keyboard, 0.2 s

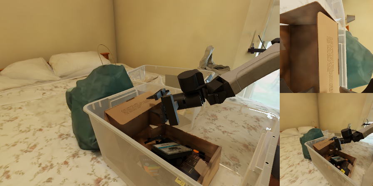R 45 294 534, -88 36 29, -28 -92 29, 53. Camera 449, 0 42 91, 100 0 0

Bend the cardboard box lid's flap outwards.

> a5 f1 w1 x1
